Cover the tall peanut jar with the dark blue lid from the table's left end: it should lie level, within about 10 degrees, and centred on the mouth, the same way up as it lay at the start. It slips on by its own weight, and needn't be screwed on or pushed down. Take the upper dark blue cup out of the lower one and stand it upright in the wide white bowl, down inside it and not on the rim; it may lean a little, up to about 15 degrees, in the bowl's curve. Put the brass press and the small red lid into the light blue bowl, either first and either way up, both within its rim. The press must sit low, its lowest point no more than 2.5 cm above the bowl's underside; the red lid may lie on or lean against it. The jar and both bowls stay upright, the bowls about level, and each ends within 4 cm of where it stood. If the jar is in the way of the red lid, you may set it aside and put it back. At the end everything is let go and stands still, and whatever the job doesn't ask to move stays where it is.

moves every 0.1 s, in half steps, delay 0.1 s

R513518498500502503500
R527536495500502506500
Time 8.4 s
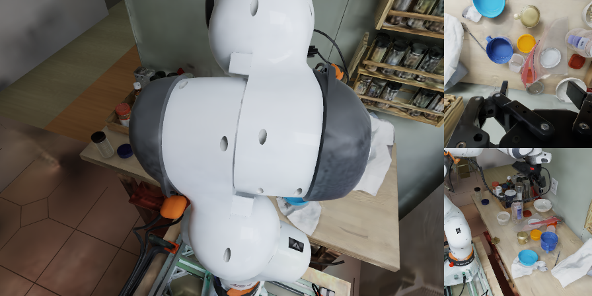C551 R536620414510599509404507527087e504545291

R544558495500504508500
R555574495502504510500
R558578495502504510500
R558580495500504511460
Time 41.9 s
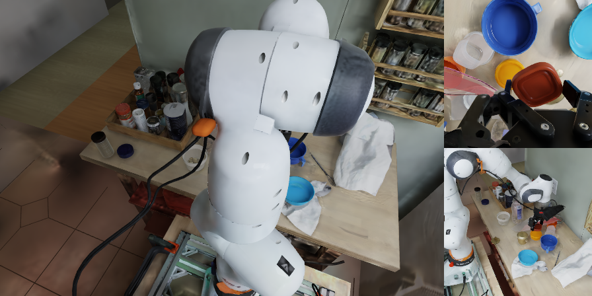C551 R549677403494600496495496400077e513546314

R528484419506512497490
R533486409506512497490
R527486426506510497490
R527492423507512498490
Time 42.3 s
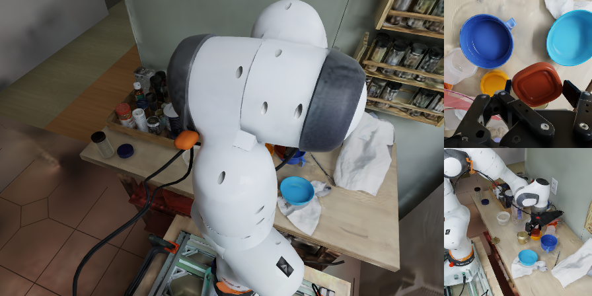C551 R555676390496600496487496401077e508545307

R528498422507514498490
R531504413506516497490
R524502429506512497490
R522518435506514497490
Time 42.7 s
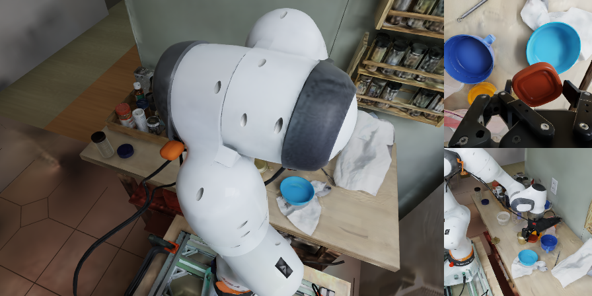C551 R560678379497600497479496402077e505545302

R519528443506514497490
R518538447506514497490
R516538454506514497490
R512528467504512499490
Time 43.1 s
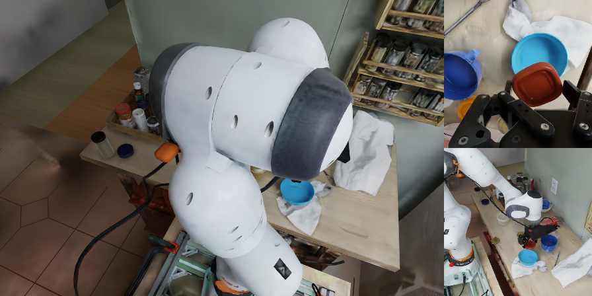C551 R562683371499600498473498404077e504545301

R508526480504510499490
R507524490503510500490
R506524494503510500490
R506524497503508500490
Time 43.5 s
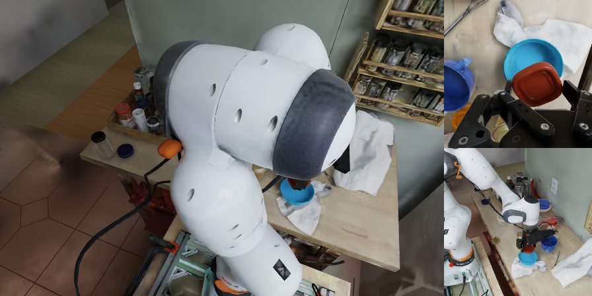C551 R563687369500600499470499405077e505545302

R506524497503508500490
R506522497503506500490
R506520497501506501490
R506518497
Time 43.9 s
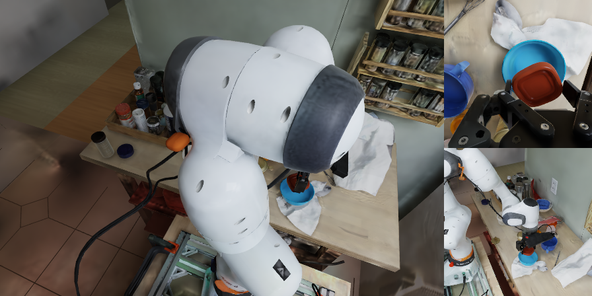C551 R563691368500600500468499405077e508545304

R506512497
R504506499
R506502500
R506500500
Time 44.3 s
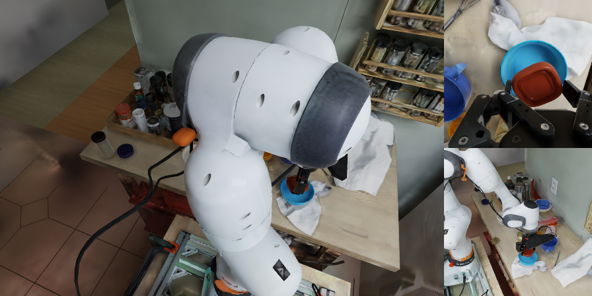C551 R563692368499600499467499406077e510545305

R506498500
R506498500
R506498500
hold
hold
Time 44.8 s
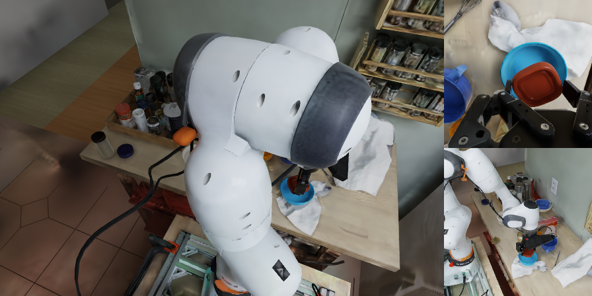C551 R564692368499600500466500406077e510545306

hold
R497500503
R497500503
hold
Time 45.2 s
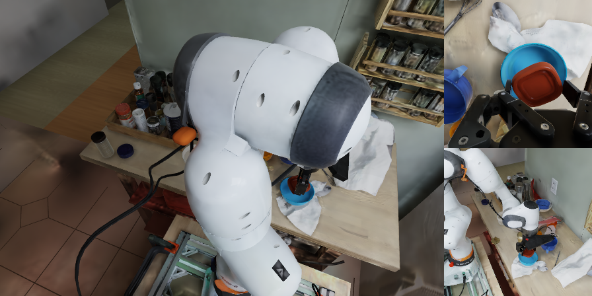C551 R564692368499600500466500406077e510545306

hold
hold
hold
hold
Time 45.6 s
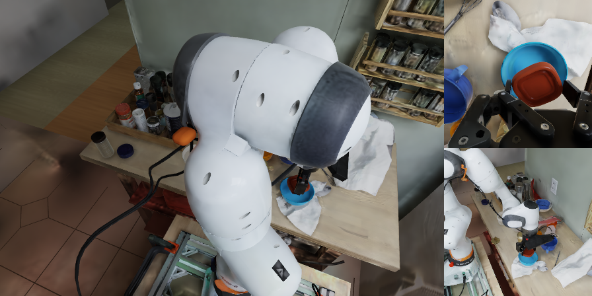C551 R564692368499600500466500406077e510545306

R503516500
R503530500
R503540500
R501538496
R501536496
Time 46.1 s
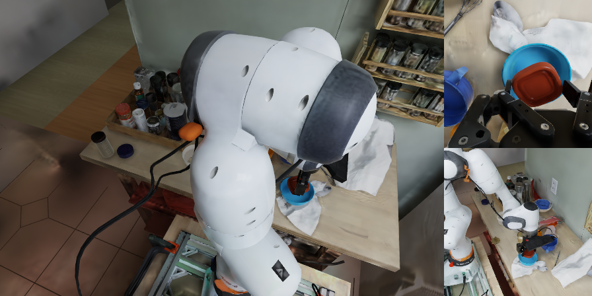C551 R564695369499600501465501406077e512545308

R503530497
R503528497
R506526497
R506526497
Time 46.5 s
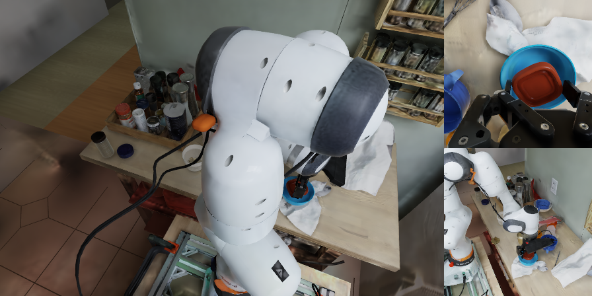C551 R564699368499600501465501406077e517546311

R504524499
R504522499
R503516500
R503510500
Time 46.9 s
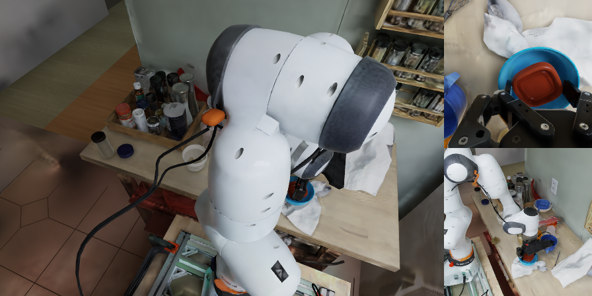C551 R565702368499600501466501406077e519546313

R504506501
R504504501
R504504501
R504504501
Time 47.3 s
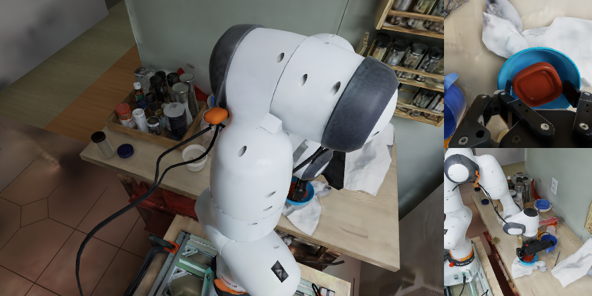C551 R564702368499600501466500406077e520547313

R504504501
R503502500
hold
hold
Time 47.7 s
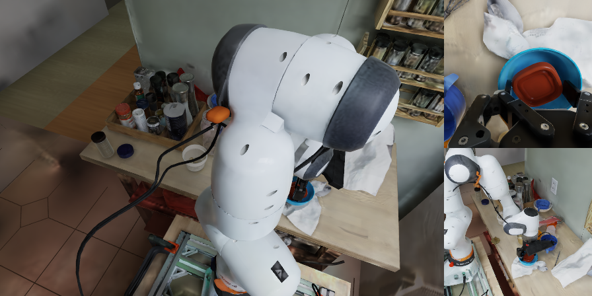C551 R565703368499600500466500406077e521547314

hold
R501500499499502499514
hold
hold
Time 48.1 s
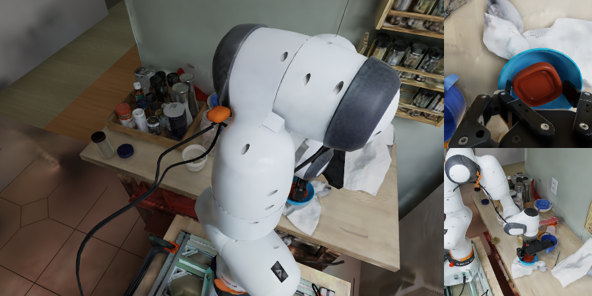C551 R565703368500600500466500406081e521547314

hold
R501500499500500500493
R500500500500500500493
R500500500500500500495
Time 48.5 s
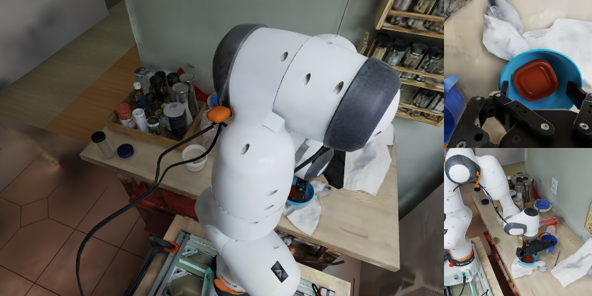C551 R565703368500600500465499406080e521547314

hold
hold
hold
hold
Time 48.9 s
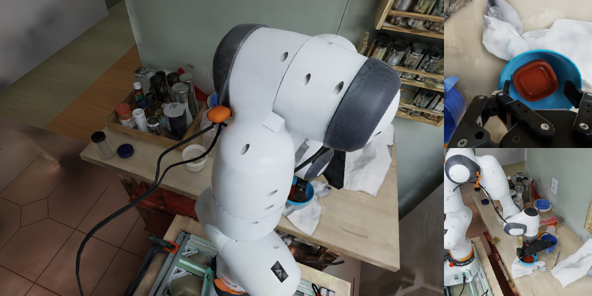C551 R565703368500600500465500406081e520547313

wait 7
R499476501
R499452499
R472440492499500496500
R443432481497500492500
R428438477497500492500
R406454468494502489500
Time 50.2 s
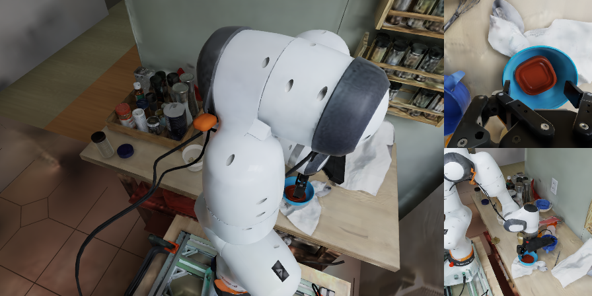C551 R562697369502600499466500406081e513546309

R399470461494502486500
R396480455494504486500
R396486455494504483460
R397486456493504482460
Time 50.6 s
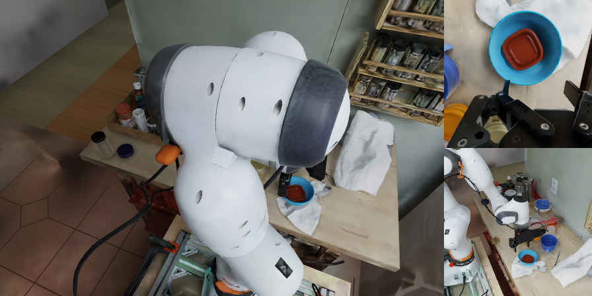C551 R550694367507600497466500406080e502545302

R402486458493504482460
R405486460494504480470e250596419
R412486462494504477480e245618401
R424488457494504475490e275624385
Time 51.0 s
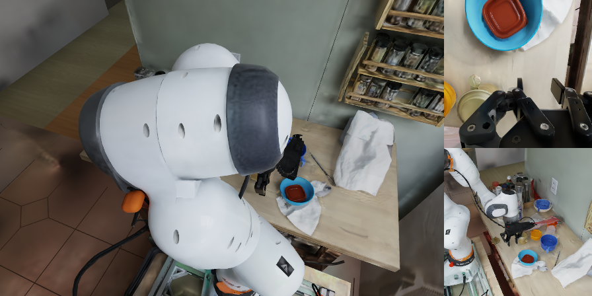C551 R533694365512599494465498407042e486549294

R427490457494502472500e318620374
R432488464494500472500
R435488473495502476500
R428490486497504480500
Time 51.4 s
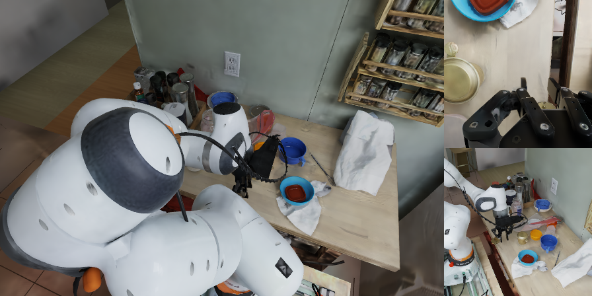C551 R519693361522597490465498406037e464560281

R426494493497506486500
R431496497497506489500
R439498497497506492500
R455498495497504494500
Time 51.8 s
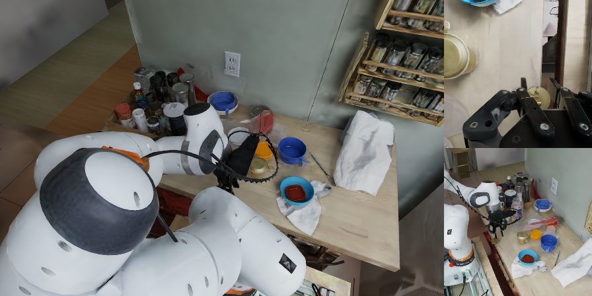C551 R509692361530595489464500407037e460566272

R463500495497504494500
R470500493497504494500e474534478
R476500493497504494500e473534479
R477500495497504494500
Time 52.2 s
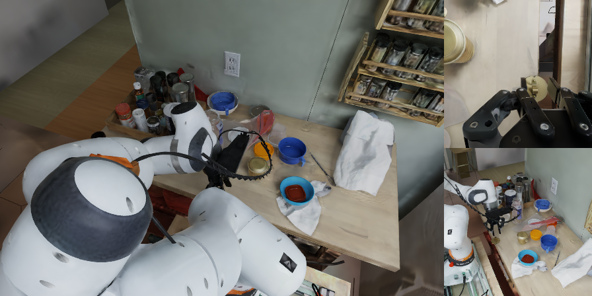C551 R503692362532594488464500407037e459568270

R480500495497504494500
R479502496497504494500
R480502495499504496500
R486504495
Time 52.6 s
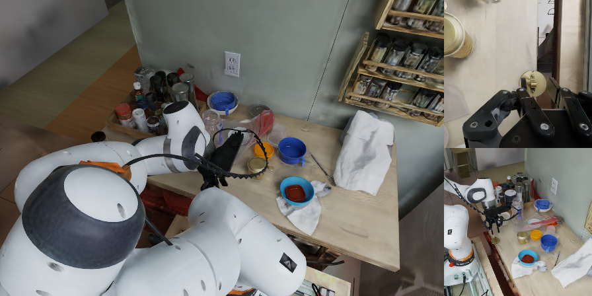C551 R500692362534593488464501407037e458570269

R493504493
R497504492
R498504490
R498504490
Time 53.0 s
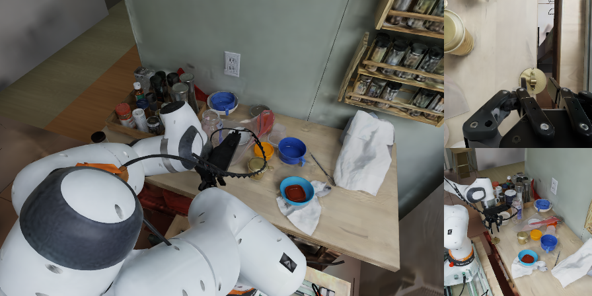C551 R498692362534593488464501407037e457570268

R498502493
hold
hold
hold
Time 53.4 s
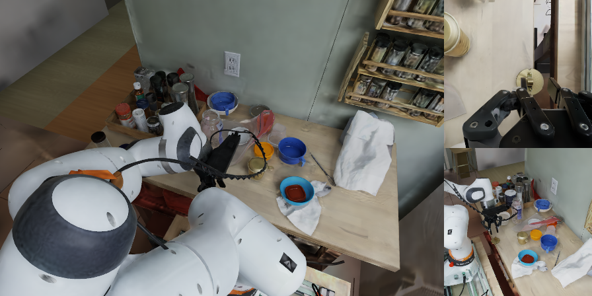C551 R498692361535593487462501407037e456572267

hold
hold
hold
hold
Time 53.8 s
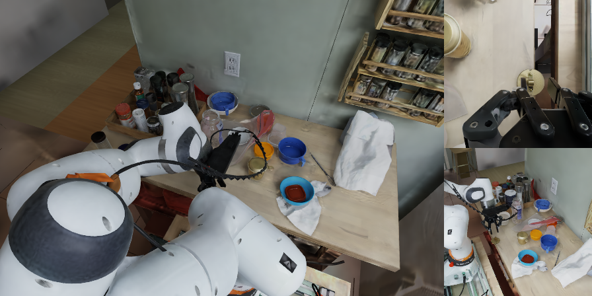C551 R499692361535593487462501408037e455573267

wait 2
R499518499
R500534500
R500548503
R503550508
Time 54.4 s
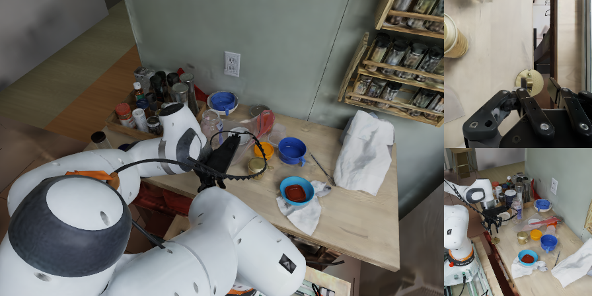C551 R498694360535592486462500408037e454573268

R502548510
R499540510
R497528509
R496522510
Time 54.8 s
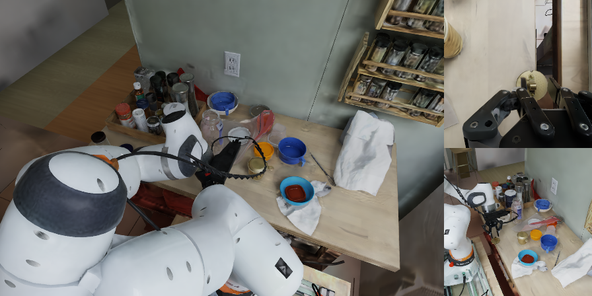C551 R499701361536592484461499408037e452573275

R496520510e496496521
R497522509e493500521
R500522508
R502522510
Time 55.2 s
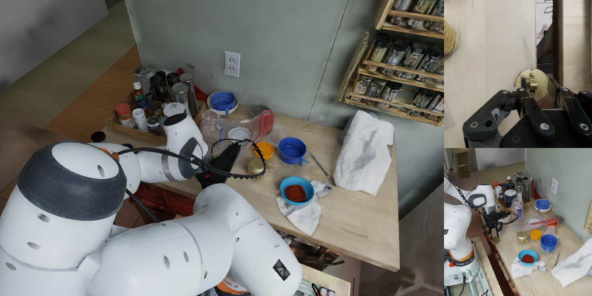C551 R499703360535592484461499408037e451572278

R503516511
R500510511
R499504510
R499502510
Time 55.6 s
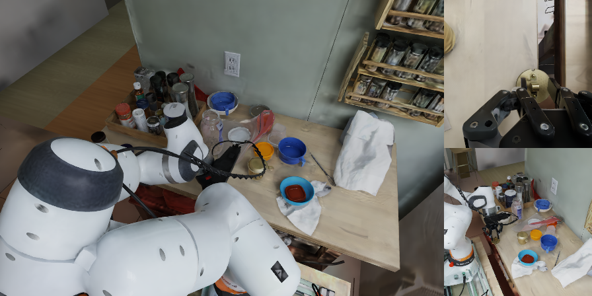C551 R499705361535592484461499408037e449573280

R499502510
R499502510
R500502506
hold
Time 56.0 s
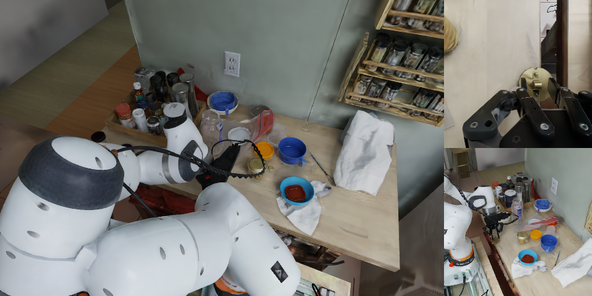C551 R499706362535593486462500407037e450573280

hold
R504500496
R504500496
R503500497
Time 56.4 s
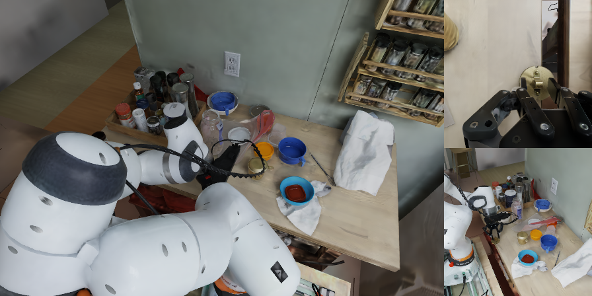C551 R499706362534593486462500407037e450572281

hold
hold
hold
R500498500499500499462
R500498500499500499462
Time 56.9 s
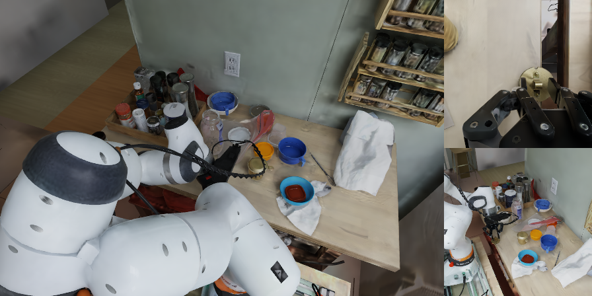C551 R499706362534593486462500407036e450572281

R500498500499500499465
R500498500499500499475
R500498500499500499485
R500500500499500499489
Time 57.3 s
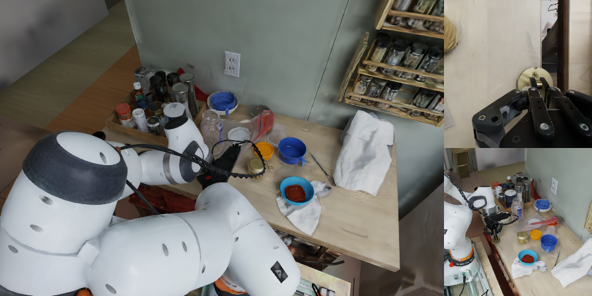C551 R499706362534593486462500407011e451572281

R500500500499500499489
R500500500499500499489
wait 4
R501476499
R503452500
R531442497
R559440491
R578448486
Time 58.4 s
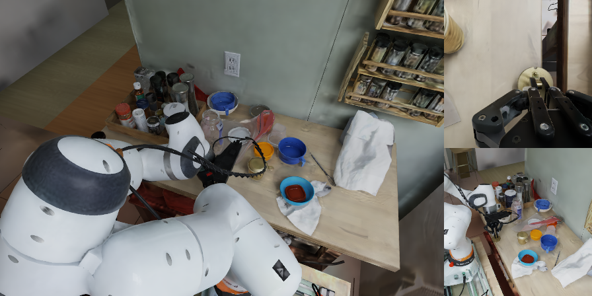C551 R500701363533593487462500407011e452571279

R593456484
R597460486
R599464487
R600464491
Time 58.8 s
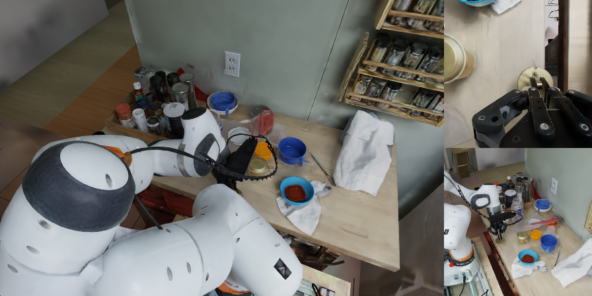C551 R514696361533593486462500407011e453570278

R605466496
R603466500
R606466503
R606466503
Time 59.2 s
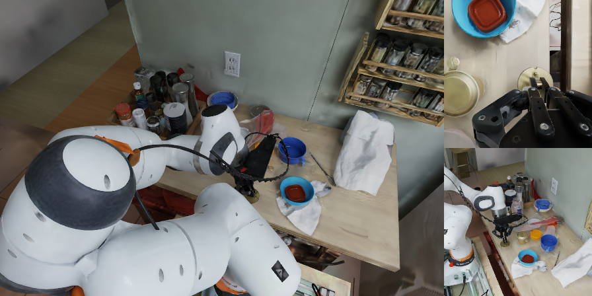C551 R528692360534593486462500407011e452570283

R605468504
R602468507
R602470510e506486583
R596472513
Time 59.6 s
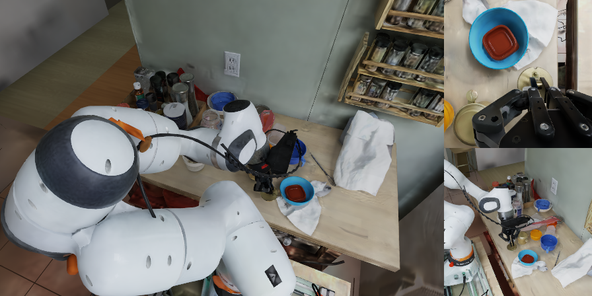C551 R541689360535593486462501407011e451569291

R592474525
R590474537
R587476543
R580502544
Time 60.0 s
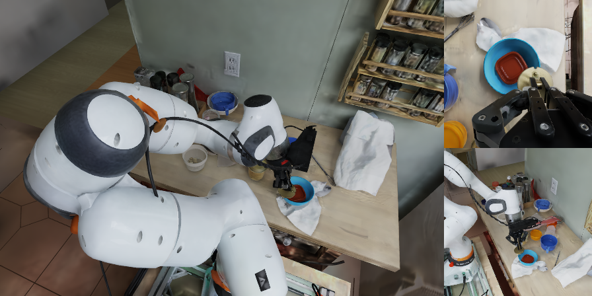C551 R557685363537592486462501407011e454567306

R570524543
R547532535
R524544526500498506490
R507544521
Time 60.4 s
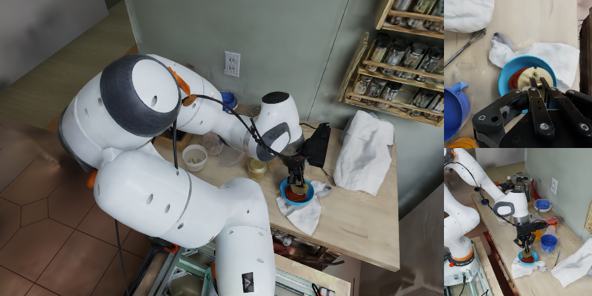C551 R566688366536592486462500408011e462563319

R500544517
R499536513
R502530513
R502524513
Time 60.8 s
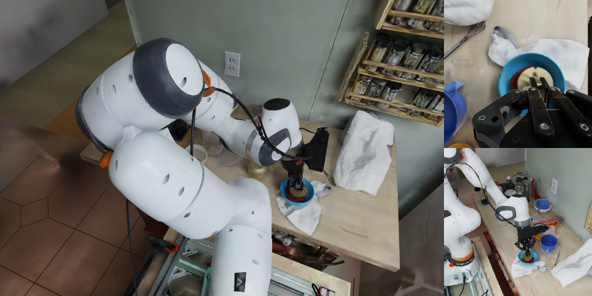C551 R565694366535593486464500407011e468561324

R502522513
R502520513
R503520514
R503520514
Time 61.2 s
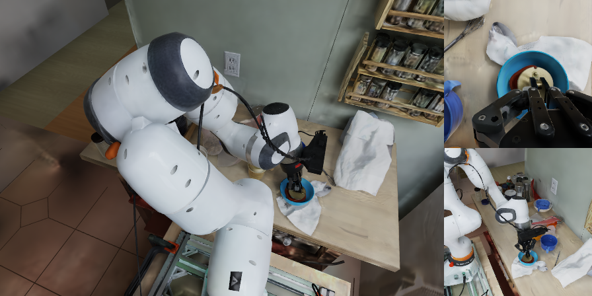C551 R565698366535593486465499407011e471561328

R504514513e513504524
R503508511e509504517
R502504513
R502500513
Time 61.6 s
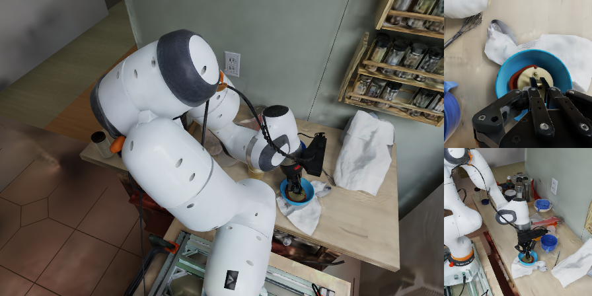C551 R565700366535593485464499407011e472561330

R503500511
R503498511
R504498510
R503498508
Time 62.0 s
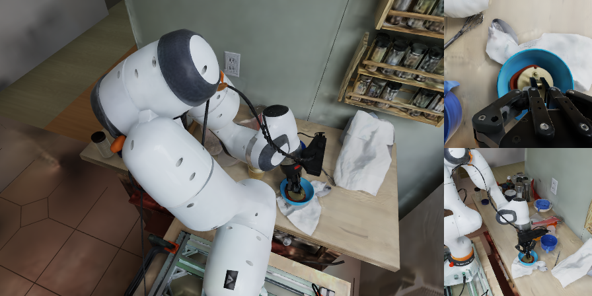C551 R565699367535593486463500407011e473561330

R501500504
hold
hold
hold
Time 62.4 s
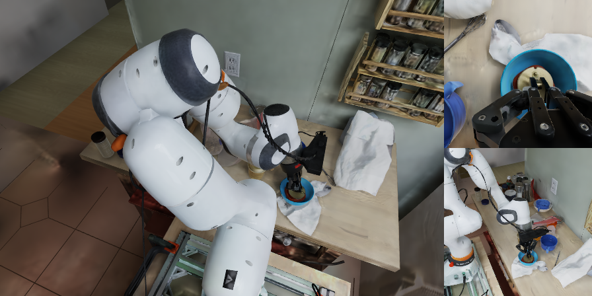C551 R566699368535593486463500407011e473561330

hold
R499500499500502500527
R499500499500502500527
R499500499500502500526
R499500499500500500517
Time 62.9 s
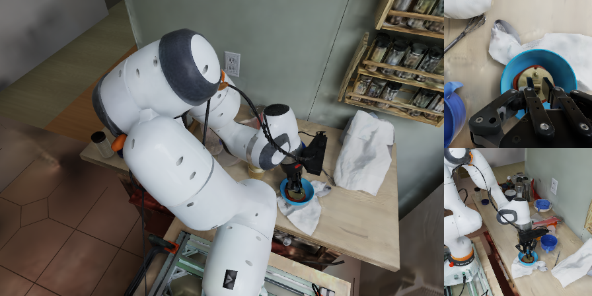C551 R566699368535593486463500407025e473561330

R499500499500500500508
hold
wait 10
R499474499
R499446499
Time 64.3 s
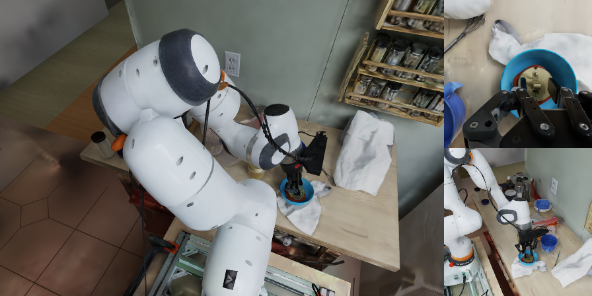C551 R566699368535593486462501407038e472561329

R479420499499498501500
R459402499497494500500
R436422500496488501500
R422446497496486499500
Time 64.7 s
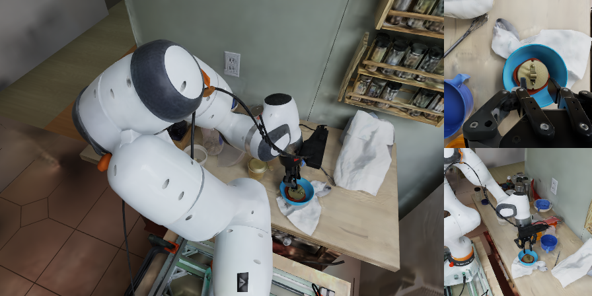C551 R561690370531594488462501408038e466561320

R418468493496486499500
R443482487497492500500
R443486490497494500540
R439490491499494501540
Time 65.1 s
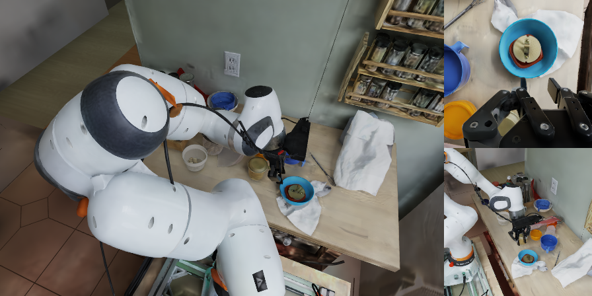C551 R548686371531595489469499405039e458564305

R424492496499494504539
R441492495500496503529
R438492495500496503519
R433492494500496503510
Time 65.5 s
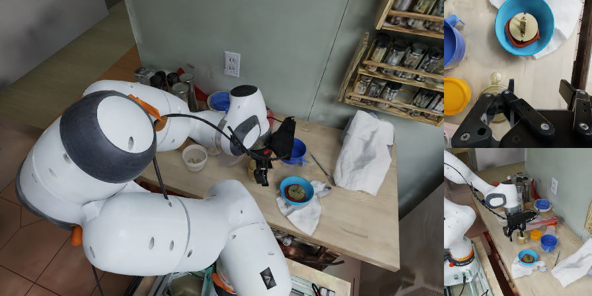C551 R536686372528595490473498404074e455565296

R422494497500494503500
R441492495
R436492497500496500500
R432492498500496503500
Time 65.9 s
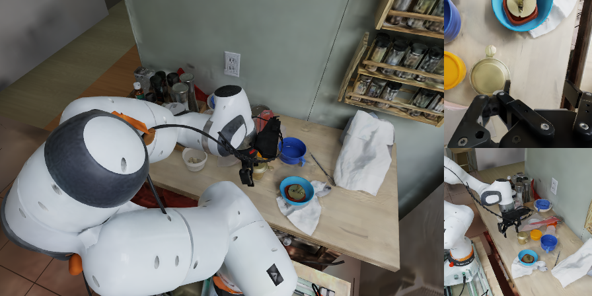C551 R524686372527596492476498403079e454567287

R421494501500494503500
R439492502
R434492505500496503500
R428494505500496503500
